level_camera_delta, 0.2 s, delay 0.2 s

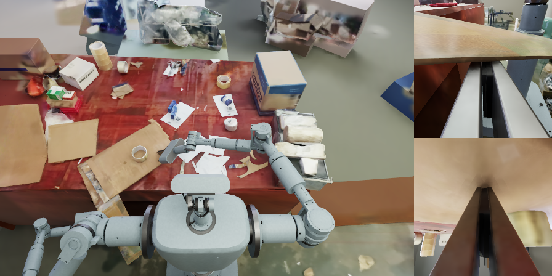R -269 1151 690, -65 69 32, -45 0 -89, 0. L -482 1222 299, 97 17 19, 19 1 -98, 0. Camera 1188, 1 82 57, 100 -1 0

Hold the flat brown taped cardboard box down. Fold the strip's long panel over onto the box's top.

R500500500500500500500 L505476495500500500500
